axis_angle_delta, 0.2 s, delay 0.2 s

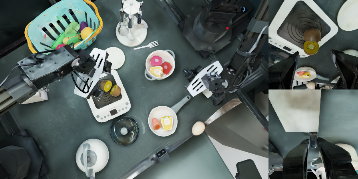R -108 -281 28, 43 0 -90, -10 99 -5, 13. L 38 21 120, -13 -12 -98, 54 -84 3, 60. Camera -123 13 716, 13 -10 -99, -58 -81 1

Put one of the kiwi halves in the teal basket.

right position: 0.2 -0.2 -0.9; rotation: -0.65 -0.39 -0.66 1.0; gripper: 0.0
left position: 0.2 -0.1 -1.8; rotation: 0.07 0.59 0.80 4.5; gripper: 6.1
